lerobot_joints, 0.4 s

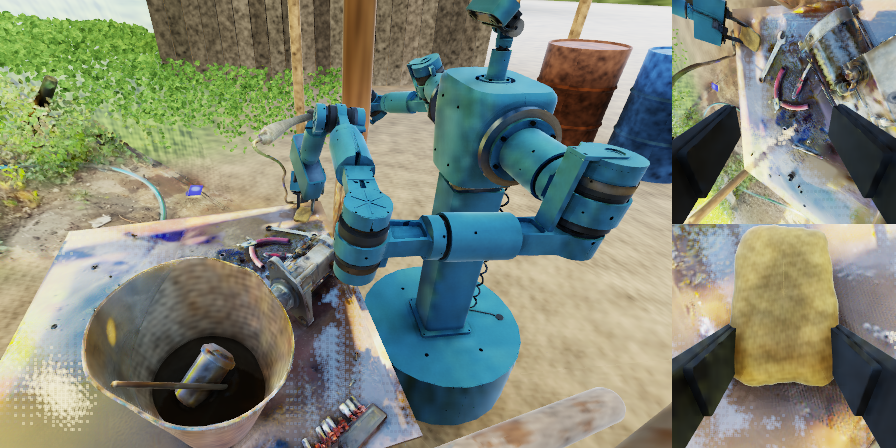R joints 153 -31 -13 72 -48 42 -90, 456 -458 18, 15 53 -83, 96 -29 -1, 52. L joints -5 87 -7 -90 -86 66 74, 471 -34 346, 15 -52 -84, -22 81 -54, 60. Camera 476 858 835, -9 -82 -56, -99 11 0
{"right_j1.pos": 153.3, "right_j2.pos": -31.3, "right_j3.pos": -13.0, "right_j4.pos": 71.5, "right_j5.pos": -47.7, "right_j6.pos": 42.1, "right_j7.pos": -89.8, "right_grip.pos": 73, "left_j1.pos": -4.9, "left_j2.pos": 87.5, "left_j3.pos": -7.1, "left_j4.pos": -90.0, "left_j5.pos": -86.2, "left_j6.pos": 65.5, "left_j7.pos": 74.5, "left_grip.pos": 83}

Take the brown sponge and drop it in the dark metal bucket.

{"right_j1.pos": 153.1, "right_j2.pos": -31.1, "right_j3.pos": -12.6, "right_j4.pos": 72.5, "right_j5.pos": -46.4, "right_j6.pos": 42.0, "right_j7.pos": -88.5, "right_grip.pos": 15, "left_j1.pos": -4.9, "left_j2.pos": 87.5, "left_j3.pos": -7.1, "left_j4.pos": -90.0, "left_j5.pos": -86.2, "left_j6.pos": 65.5, "left_j7.pos": 74.5, "left_grip.pos": 83}
